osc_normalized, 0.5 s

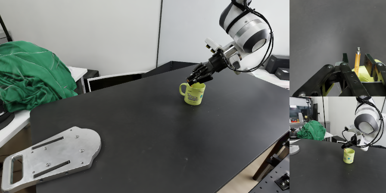R 579 -164 123, 40 63 -66, 84 -55 -1, 33. Camera 130 381 474, 69 -46 -55, -53 -84 3

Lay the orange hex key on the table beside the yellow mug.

[0.002, 0.001, 0.000, 0.000, 0.000, 0.000, 0.25]
